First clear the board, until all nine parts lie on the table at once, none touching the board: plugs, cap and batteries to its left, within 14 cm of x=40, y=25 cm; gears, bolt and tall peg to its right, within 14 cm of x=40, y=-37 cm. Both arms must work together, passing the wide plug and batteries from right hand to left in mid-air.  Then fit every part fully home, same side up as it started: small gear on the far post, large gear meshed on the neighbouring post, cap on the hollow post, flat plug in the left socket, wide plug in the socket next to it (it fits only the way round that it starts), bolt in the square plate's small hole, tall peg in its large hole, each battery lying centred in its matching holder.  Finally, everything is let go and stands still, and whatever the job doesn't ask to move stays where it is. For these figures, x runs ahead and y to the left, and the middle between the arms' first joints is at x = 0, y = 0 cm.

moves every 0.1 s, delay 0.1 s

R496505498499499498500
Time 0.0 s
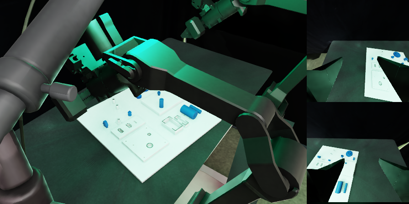C539 R533602466440568543558500581086 L460596367437561548560498580086

R484517492496495494500
R470534482492490488500
R460550471489486483500
R457561461489484479500
R461566453490483476500
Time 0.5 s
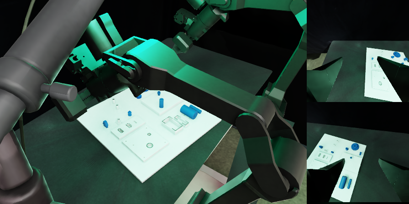C539 R521618457450582526546500589086 L460596367437561548560498580086

R468565450491483476500
R478559452493485478500
R487547461496488483500
R493529475498493489500
R497511490499497496500
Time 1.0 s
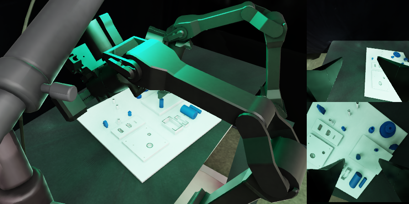C539 R510648433481598505520499598086 L460596367437561548560498580086

R499501499
hold
hold
hold
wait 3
R499502500500500500460
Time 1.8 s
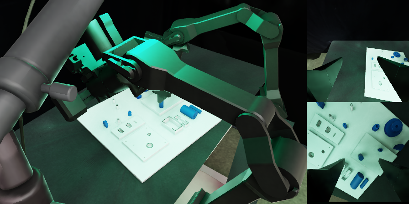C539 R510648433481598505520499598086 L460596367437561548560498580086

R499505499500500500460
R499506499500500500460
R500508500500500500478
R500507500
R500507499
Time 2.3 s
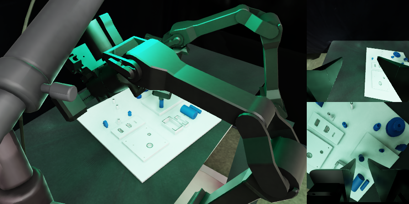C539 R510651433481598505520499598029 L460596367437561548560498580086

R500509500
R500510500
R500510500
R499509500
R500508500
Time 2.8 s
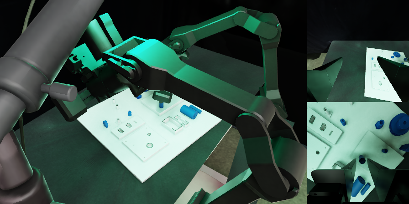C539 R510655433481598505520499598028 L460596367437561548560498580086

R500506501
R500505501
R500503500500500500472
R500501500500500500472
R500500500500500500486
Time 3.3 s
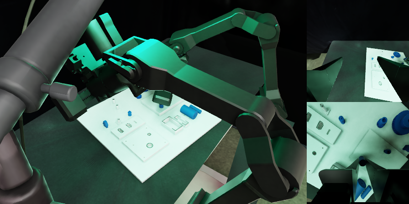C539 R510657433481598505520499598014 L460596367437561548560498580086

R500501500500500499488
R500501500500500499488
R500499501500500500488
R501494500
R500488500
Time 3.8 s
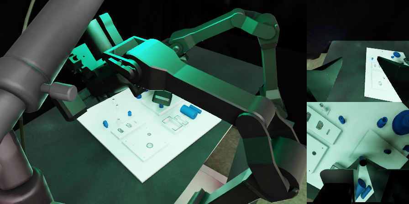C539 R510657433481598504520499598012 L460596367437561548560498580086

R500484500
R500486500
R500492500
R500497500
hold
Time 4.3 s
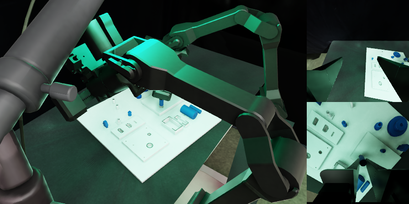C539 R510652433481598504520499598012 L460596367437561548560498580086

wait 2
R503499507500502500490
R512500524500508500490
R526502546500515500490
R540503560500521499490
R550504564500524499490
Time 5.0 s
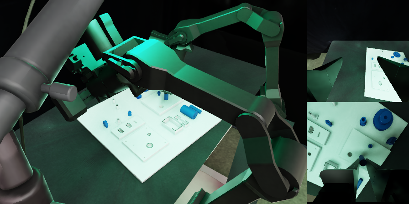C539 R517652445482598507533499594012 L460596367437561548560498580086

R555504559500525499490
R555505549500523499490
R546504536500518500490
R530503521500511500490
R512502508500504500490
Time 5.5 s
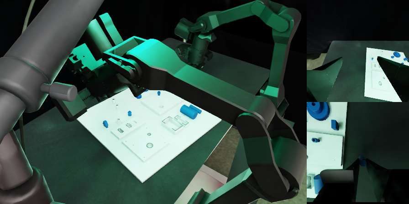C539 R542653470487598513567499574012 L460596367437561548560498580086

R503501501
hold
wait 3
R500505500
R500510500
R500511501
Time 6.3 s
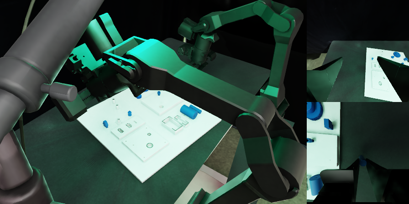C539 R543654470487598514567499574012 L460596367437561548560498580086

R500508500
R500506500
R499505501
R499505501
R500504500
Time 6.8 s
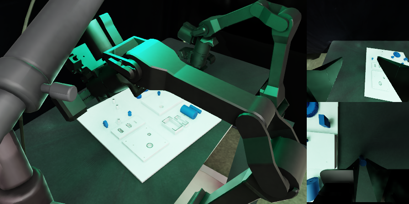C539 R543658470487598514567499574012 L460596367437561548560498580086

R500502500500500501518
R500501500500500501518
R500500500500500500517
hold
hold
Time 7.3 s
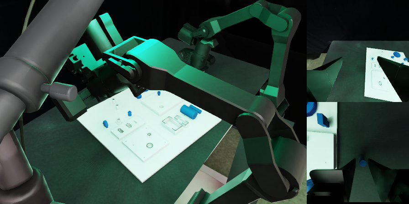C539 R543659470486598513567499574030 L460596367437561548560498580086

hold
hold
R500494501
R500488500
R500485499
R500484499
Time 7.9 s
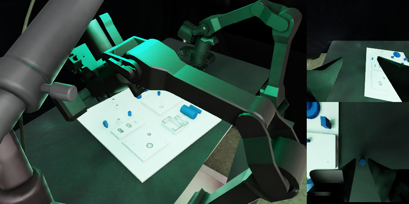C539 R543656470486598513567499574030 L460596367437561548560498580086

R500488500
R500494500
hold
hold
hold
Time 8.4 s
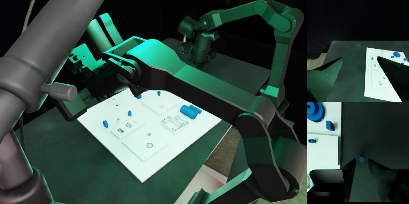C539 R543652470486598513567499574030 L460596367437561548560498580086

R489500497500497500500
R462501487500489500500
R433503472500481501500
R418507456500476501500
R426509451500477501500
R450508462500484500500
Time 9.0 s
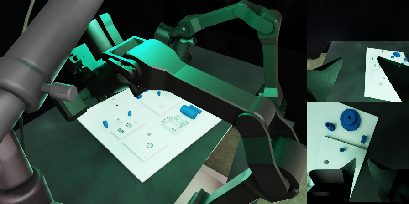C539 R517654458482598510545499589030 L460596367437561548560498580086

R479504482500494500500
R496501497
hold
hold
hold
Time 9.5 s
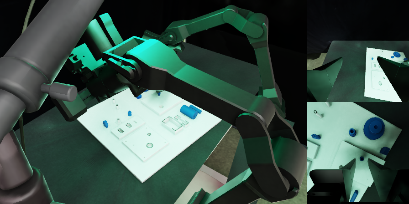C539 R508656451482598507536500593030 L460596367437561548560498580086

hold
R500505500500500500494
R499508501500500500494
R499509500
R499508500
R500506500
R499505500
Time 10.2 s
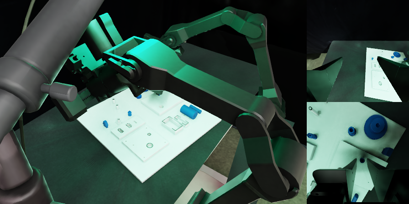C539 R508659451481598507536500593025 L460596367437561548560498580086

R500503500500500500475
R500501500500500500475
R500500500500500500490
R500500500500500500491
R500501500500500500491
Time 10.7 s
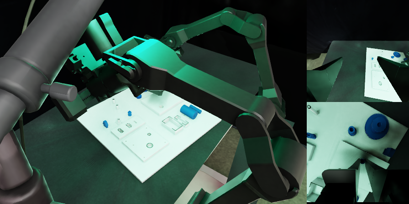C539 R508660451481598507536500593009 L460596367437561548560498580086

R500501500500500500491
R500495500
R501489500
R500484500
R500485500
R500491500
R500497500
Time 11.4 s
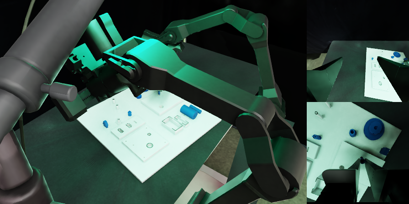C539 R508655451482598507536500593009 L460596367437561548560498580086

hold
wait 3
R506500509500503500491
R524501530499510500491
R545503550499517500491
R559505556499521500491
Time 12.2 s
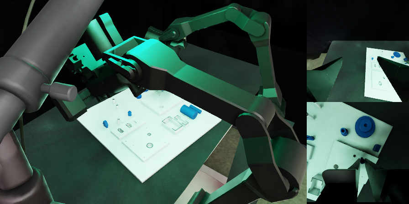C539 R514655458482598509544500590009 L460596367437561548560498580086

R558505547499520500491
R540503529499514500491
R517501511499506500491
R503500502
hold
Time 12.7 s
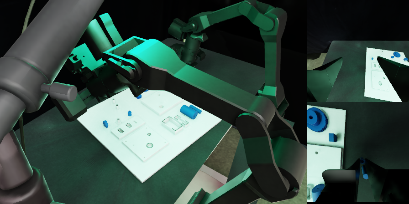C539 R533656475485598512565501576009 L460596367437561548560498580086

hold
hold
R500504499500499501491
R500509500
R500510500500500502491
R499509500500500503491
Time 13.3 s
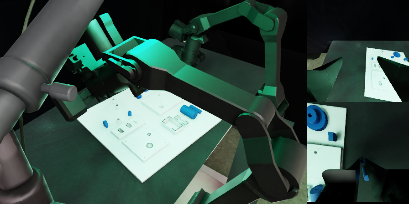C539 R533658474484598511564502577009 L460596367437561548560498580086

R500506499
R500504500
R499504501
R499504501
R499504500
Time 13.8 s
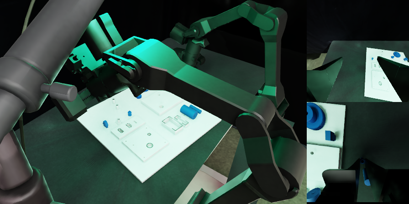C539 R533661474481598511564503577009 L460596367437561548560498580086

R500502500500500500518
R500501500500500500518
R501501500500500500516
hold
hold
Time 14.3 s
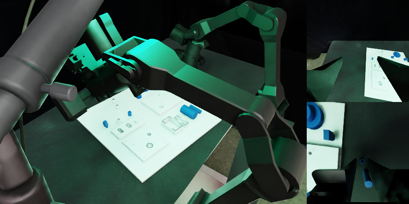C539 R533662474482598511564503577026 L460596367437561548560498580086

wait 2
R500494500
R500488500
R500484500
R500486500
R500493500
